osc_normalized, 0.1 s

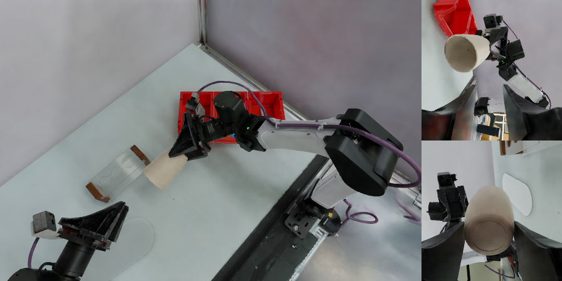R 376 -106 175, 51 83 -23, -9 -22 -97, 60. L 356 84 229, 47 -87 -13, -2 -16 99, 35. Camera 153 -18 764, 29 -28 -91, -72 -70 -1

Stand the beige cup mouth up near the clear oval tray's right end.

[-0.007, 0.016, 0.006, 0.038, -0.001, -0.003, 0.54, 0.000, -0.016, -0.001, -0.026, 0.020, -0.016, 0.19]
